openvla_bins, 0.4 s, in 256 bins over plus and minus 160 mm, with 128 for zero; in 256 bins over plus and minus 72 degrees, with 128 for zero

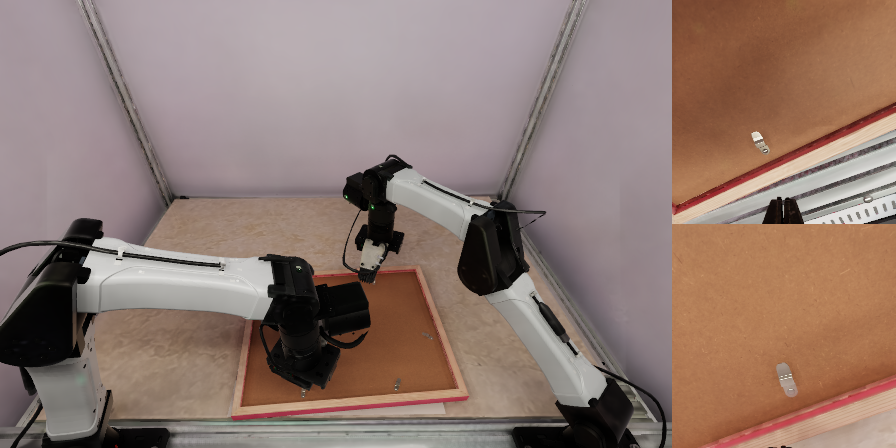R 103 98 795, 3 79 61, -93 -21 31, 0. L -49 275 563, 3 79 61, 91 23 -34, 0. Camera 649, -1 -77 -64

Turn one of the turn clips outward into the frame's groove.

128 131 130 128 127 128 0 124 139 136 128 126 128 0
